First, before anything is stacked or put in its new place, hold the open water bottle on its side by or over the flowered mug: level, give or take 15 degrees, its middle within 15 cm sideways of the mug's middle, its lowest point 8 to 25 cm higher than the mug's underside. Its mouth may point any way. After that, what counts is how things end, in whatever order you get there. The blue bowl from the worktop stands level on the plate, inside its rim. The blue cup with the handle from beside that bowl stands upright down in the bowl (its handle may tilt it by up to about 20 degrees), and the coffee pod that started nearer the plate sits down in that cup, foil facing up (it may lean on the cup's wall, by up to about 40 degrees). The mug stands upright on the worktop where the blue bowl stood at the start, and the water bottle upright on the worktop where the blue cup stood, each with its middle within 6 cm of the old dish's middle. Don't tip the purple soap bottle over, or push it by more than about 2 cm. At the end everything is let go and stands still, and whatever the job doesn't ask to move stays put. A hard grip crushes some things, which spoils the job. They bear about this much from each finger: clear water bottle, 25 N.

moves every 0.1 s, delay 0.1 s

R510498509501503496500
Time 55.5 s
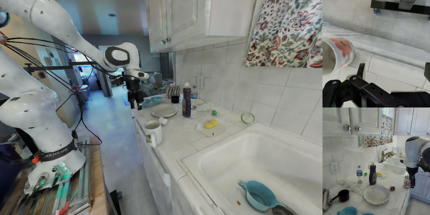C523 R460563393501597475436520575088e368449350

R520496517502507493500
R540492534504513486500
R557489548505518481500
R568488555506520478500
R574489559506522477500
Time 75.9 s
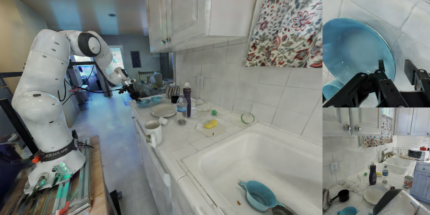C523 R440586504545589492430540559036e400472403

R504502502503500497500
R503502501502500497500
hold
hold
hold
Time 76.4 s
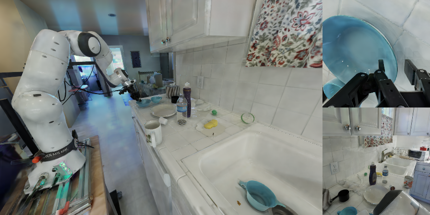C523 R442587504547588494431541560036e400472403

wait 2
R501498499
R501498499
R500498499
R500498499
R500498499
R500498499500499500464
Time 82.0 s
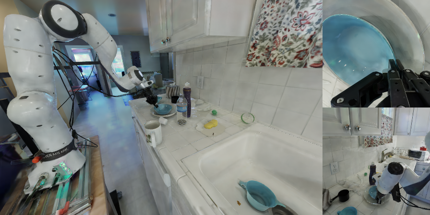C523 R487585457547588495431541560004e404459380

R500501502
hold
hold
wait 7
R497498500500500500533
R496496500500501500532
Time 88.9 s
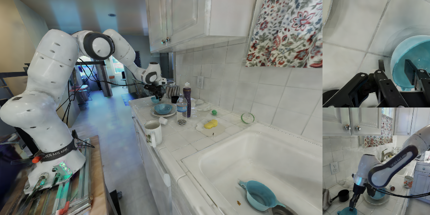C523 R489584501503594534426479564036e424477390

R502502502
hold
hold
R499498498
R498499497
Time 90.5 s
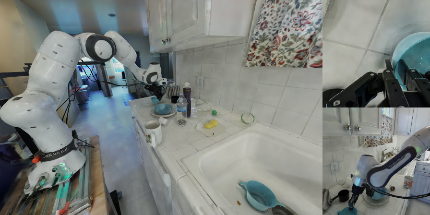C523 R490584502503594534426479564011e425479391

R499500498500500500494
hold
hold
hold
hold
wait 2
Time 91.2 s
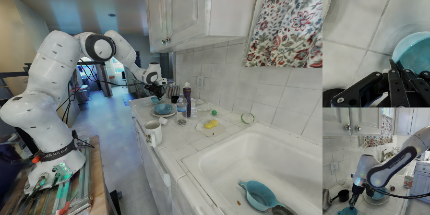C523 R490584502503594534426479565003e424478391

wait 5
R500490501
R500480501
R500461500
R499445499
R502446481
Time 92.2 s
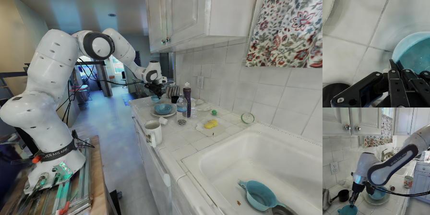C523 R491579501504594534426480564003e423476389

R505454465
R511473440
R513489421
R513498410500497502497
R512500407500497501497
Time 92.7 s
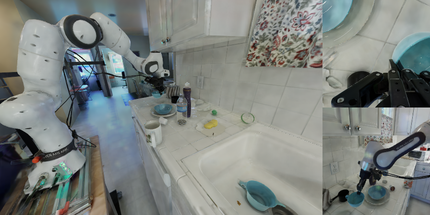C523 R496567483504594533428480566003e418466379

R511498409501497500497
R510497413502497500497
R508495424502497499497
R507495434502497499497
R503494455502497499497
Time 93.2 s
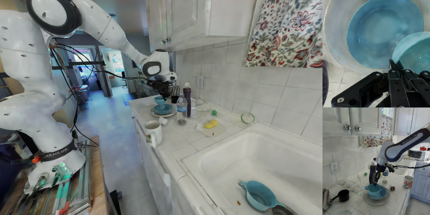C523 R504569447503595532428480567003e412459367

R501494472502497499497
R499493489502497499497
R498493500502497500497
R499493505502497500497
R500493506502497500497
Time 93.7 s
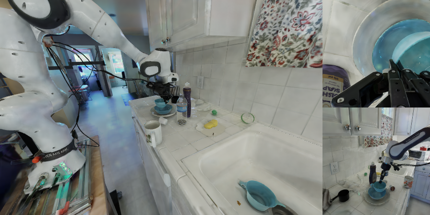C523 R504569436504595532428480567003e408456363

R500493506502497500497
R501493506502497500497
R501493506502497500497
R502495506
R502496505
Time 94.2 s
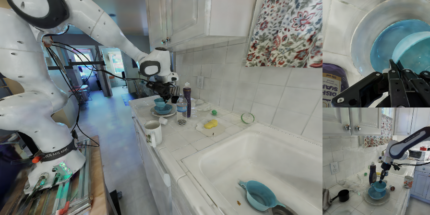C523 R504568436503594533427479565003e407456363

R502498504
R502500503
R502501502
R501502502
R501502501
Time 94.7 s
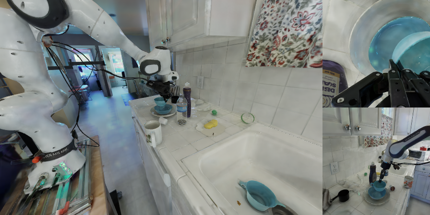C523 R504567437503594534426479564003e407456363

R501503501
R501503501
R502502501
R502501501
hold
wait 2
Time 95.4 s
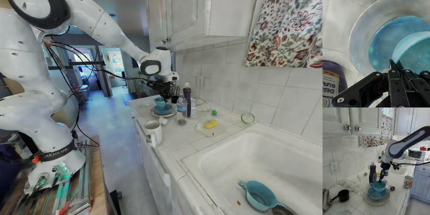C523 R504567437502594534426479564003e408456363

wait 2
R500508500
R501516501
R502528501
R504537502
R505537501
R505534499
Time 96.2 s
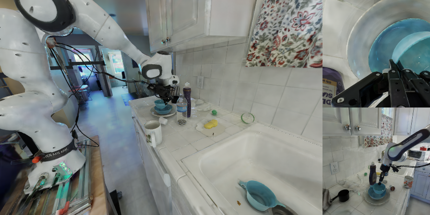C523 R504574438500594534427477564003e412458364

R504524498499500497497
R503516497499500496497
R503508497499500496497
R502503496499500496497
R502502496499500496497
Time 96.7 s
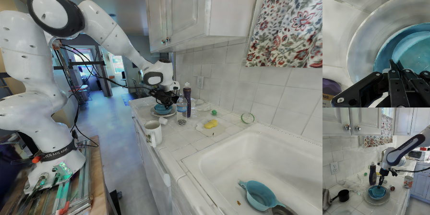C523 R505581439500594535427476564003e417461365

R502502496499500496497
R501502496499500497497
R501502495499500497497
R500502495499500497497
R499501496
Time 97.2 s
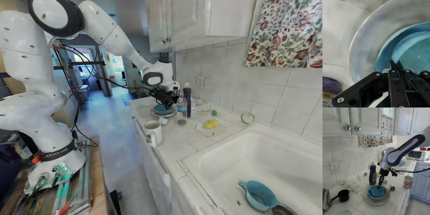C523 R505582439501594535427477564003e416461365

R499500497
R498500496
R498500497
R498500497
R498500497
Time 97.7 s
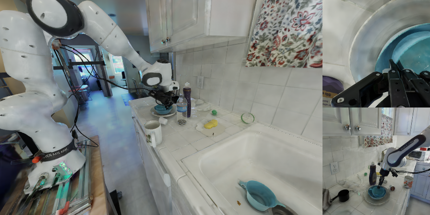C523 R505582439503594535426479564003e416461365

R499500498
hold
hold
hold
R499501500499500501514
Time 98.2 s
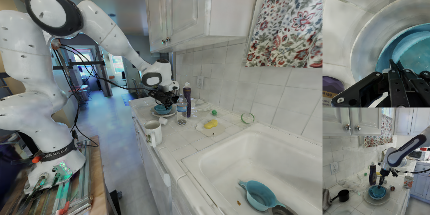C523 R505582438504594534426479564003e416460365

R499500500499500501514
R499500500500501501513
R500499501500501501505
R500498503
R500498503
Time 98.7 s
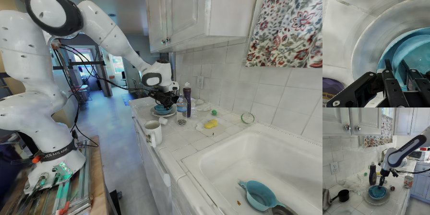C523 R505582437503594533426480564017e416460365

R501498502
R501498502
R501498502
R501498502
R501498501
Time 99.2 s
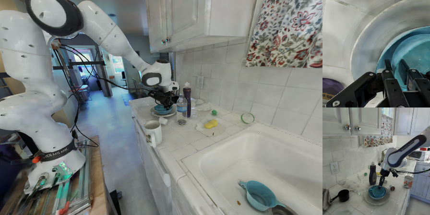C523 R505582438503594534426480564018e415460365

R500488497
R500479493
R497470484499507499500
R493464477499514498500
R485471470497524496500
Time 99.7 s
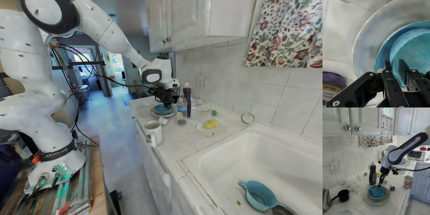C523 R506576436505594533428480567018e412459364

R477481466496532494500
R473491463494539492500
R472499464493541490500
R477501472495532491500
R479501475497530491500
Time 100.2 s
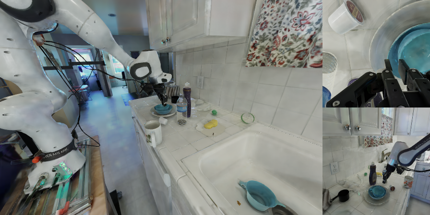C523 R500570426521596520461489591018e397452363

R485501480499523493500
R485501479498526493500
R487501483499521493500
R485501481498526492500
R487501485499521494500
